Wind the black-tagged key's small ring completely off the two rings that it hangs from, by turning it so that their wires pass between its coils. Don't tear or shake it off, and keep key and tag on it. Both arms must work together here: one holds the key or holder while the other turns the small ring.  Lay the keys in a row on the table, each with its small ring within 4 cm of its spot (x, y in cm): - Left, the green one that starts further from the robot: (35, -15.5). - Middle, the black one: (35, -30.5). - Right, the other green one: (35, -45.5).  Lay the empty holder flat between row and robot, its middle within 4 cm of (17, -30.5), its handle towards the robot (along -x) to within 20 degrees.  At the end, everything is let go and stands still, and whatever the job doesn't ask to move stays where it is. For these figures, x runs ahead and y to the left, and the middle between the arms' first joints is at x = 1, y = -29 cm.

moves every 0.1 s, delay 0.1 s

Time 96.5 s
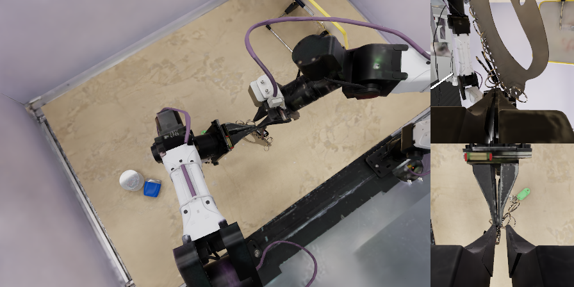C576 R525649302424558471464500593014 L525655300585540533463502593002

R502498497500499499492 L499503500
R502498498500499499495 L499503500
R501497498
R501497498
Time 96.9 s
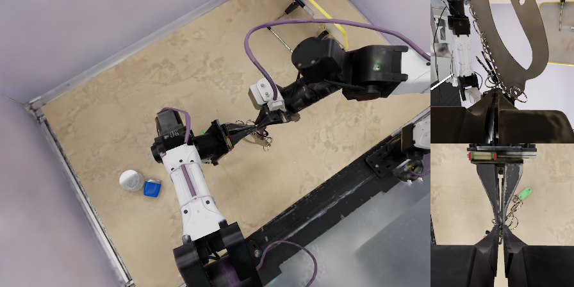C576 R525649301425559470463500593005 L525656300585541533463502593002

R501497498
R501497499
R501497499
R501497499
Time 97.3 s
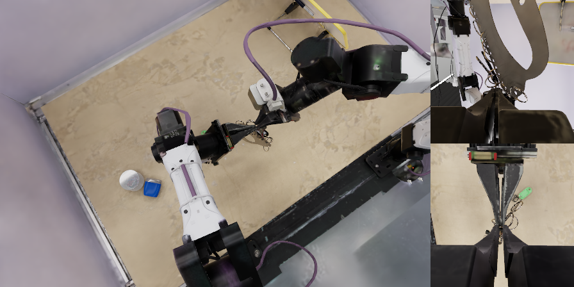C576 R526649301425559470463500593005 L525656300585541533463502593002

R500497499
R500497499 L499502500
R500497499
R500498499 L499502500
R500498499 L499502500
R500498499 L499502500
R500498499 L499502500
R500498499
R500498500
R500498500
R500498499
R501496499500500501509
R502494499500500501509
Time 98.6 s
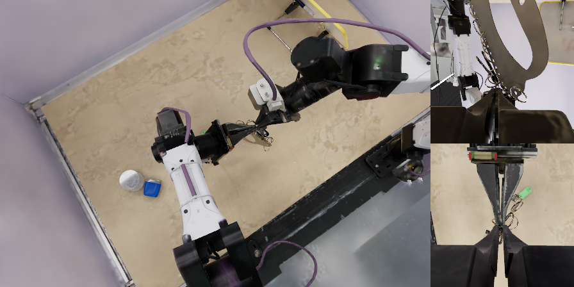C576 R526649301426560470463500593006 L525656300585541533463502593002

R502495500500500501508
R502495498
R502495497499499501492
R502495497499499501492
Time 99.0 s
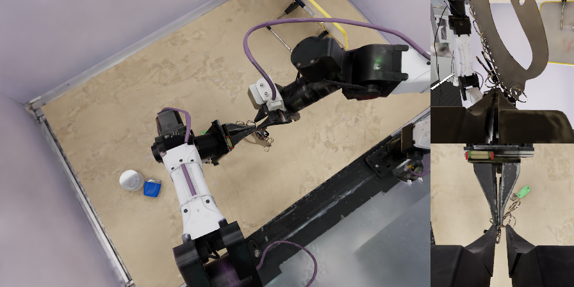C576 R526649301425560471464500593012 L525656300585540533463502593002

R501495498499499501495
R500494501
R500494500
R500494501
R500495501
R500495501
R500495501
R500495501
R500496501
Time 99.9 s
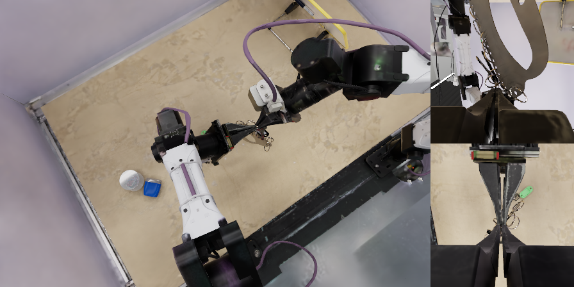C576 R526649300426560470463500593003 L525656300586540533463502593002

R500497501
R500497501
R500498501 L499502500
R499498500 L500502499
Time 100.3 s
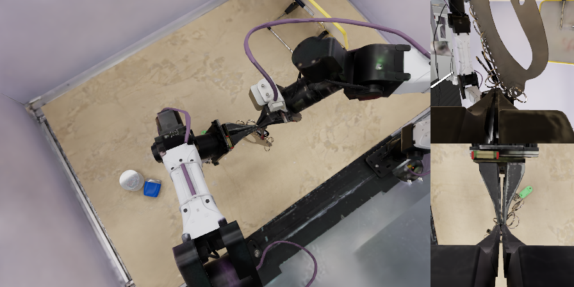C576 R526649300426560470463500593003 L525655300586539533463502593002

L500502499
hold
R498498500
R498498500
R493496498500499504500
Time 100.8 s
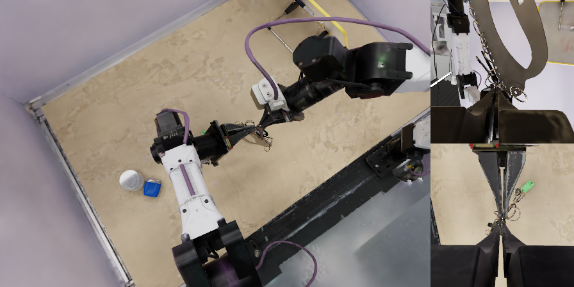C576 R529650301428563470464503593003 L524656300585540534462503592002

R487491498501499507500 L505500499
R486490498501499508500 L506500499
R486491499501499507500 L505500499
R487491500501500507500 L504500499
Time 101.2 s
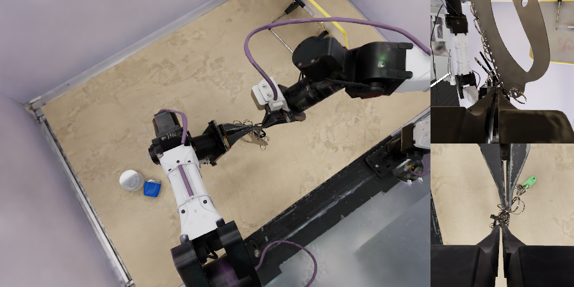C576 R529650301429564470464503593003 L524656300585540535461502592002

R490493500501500505500 L503501499
R493495500501500504500
R496498499
R498500498
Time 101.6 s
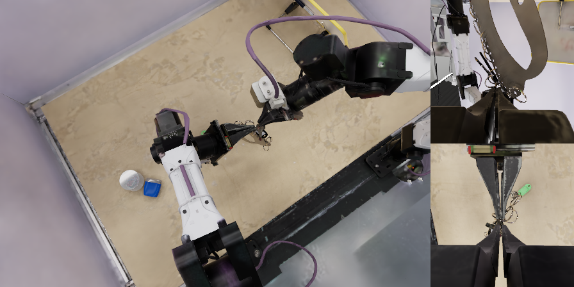C576 R527648302426560471464500593003 L525656300585540534462502593002

R500502498
R501503498
R501503500
R501503501
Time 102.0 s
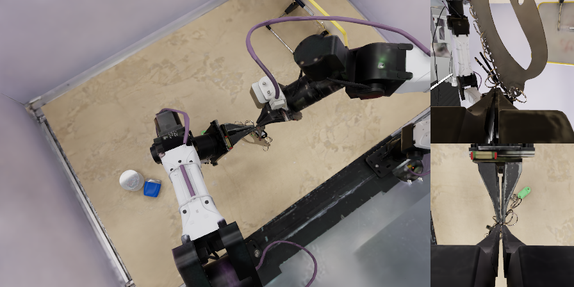C576 R526648301425559471464499593003 L525656300585541534462502593002

R501503501
R501503501
R501503500
R501503500
R501503500
R502503499
R502503498
R501503498
R501504498
R501504499
R501504500
R501504500
R501504500
R501504500
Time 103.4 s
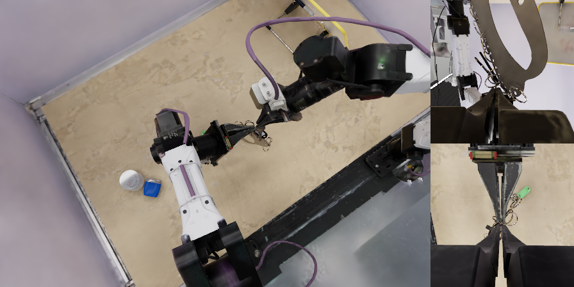C576 R526648301425560471464499593003 L525656300585541534462502593002

R500502500
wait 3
R499501500
R499502500
R499503500
R499504500499500501500
R499503500499500502500
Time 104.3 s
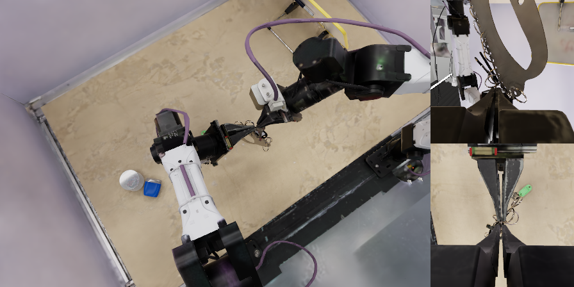C576 R527649301426560471464500593003 L525656300585541534462502593002

R498502500499500503500
R499500500498499504500 L500497501
R500499500498499506500 L501496501
R501497501498499507500 L501494501501500497499
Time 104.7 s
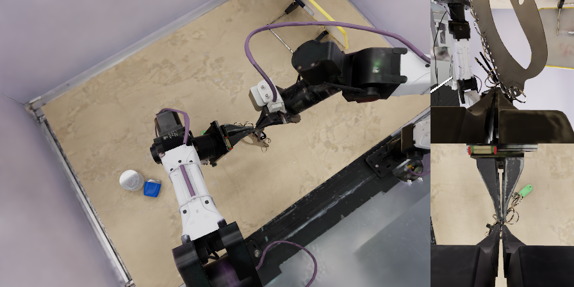C576 R526651301425560471464500593003 L524657299584544533462502593002

R501497500497499507500 L501494501501500497499
R501497499497499506500 L501494501501500497499
R501497499496499506500 L501494501501500497499
R501497499496499506500 L501494501501500497499
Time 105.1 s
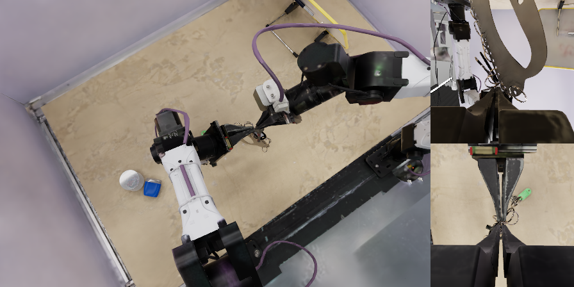C576 R527651301422555471464499593003 L524658299584544533462502593002

R501497499496499506500 L501494501501500497499
R501498499496498505500 L501495501501500497499
R501498499497498505500 L501495501501500497499
R503498499497498505500
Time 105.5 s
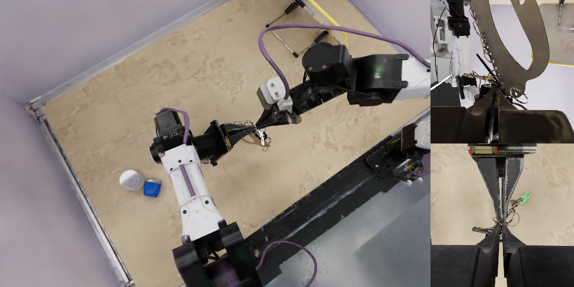C576 R526651301419550470464499593003 L525656300585541534462502593002

R504498500497499505500 L500502500
R504498500496499505500 L500502500
R504497500496499505500 L500502500
R503498499496499504500 L500503500
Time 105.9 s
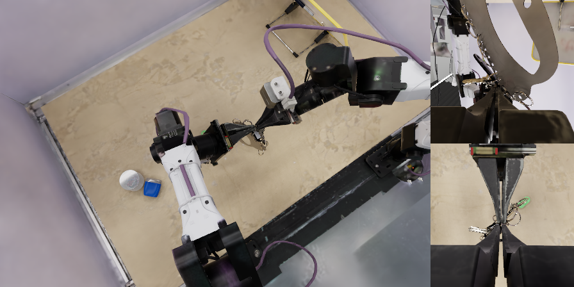C576 R526651301417546469464499593003 L525655300585541534462502593002

R503498499497499504500 L500502500
R503498499497499503500 L500502500
R503497499497499504500 L500502500
R503497499497499503500 L500502500
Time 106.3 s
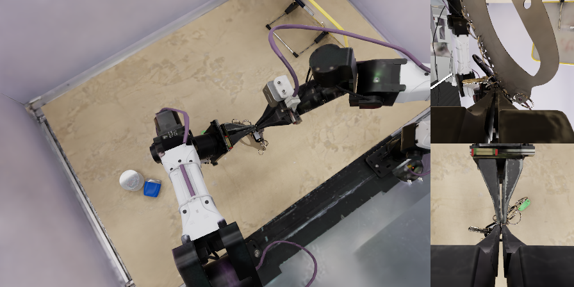C576 R526651301415543468464499593003 L525655300585541534462502593002

R502497499497499504500 L500502500
R502497499498498503500 L500502500
R502497499498498502500 L500502500
R502497499 L500502500
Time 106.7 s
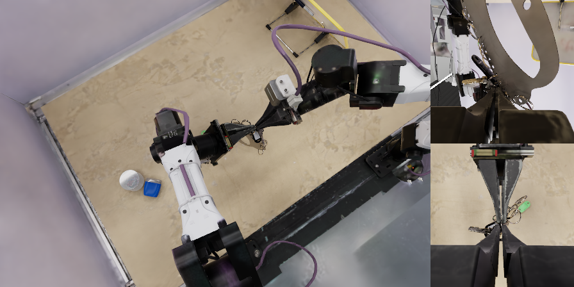C576 R526651301414540468465499594003 L525655300585541534462502593002

R502497499
R502497499 L500502500
R502498499 L500502500
R502498499 L500502499
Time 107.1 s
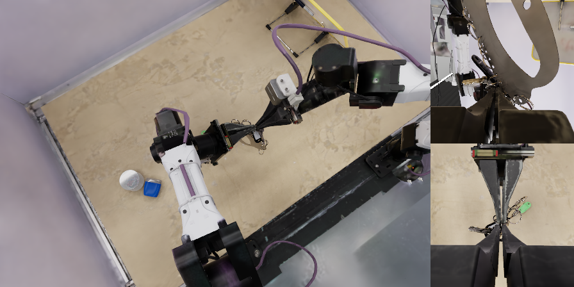C576 R526651301414539467464500593003 L525655300585540534462502593002

R502498499 L499502499
R501498499 L499502499
R501498499 L499502499
R501498499 L499502499
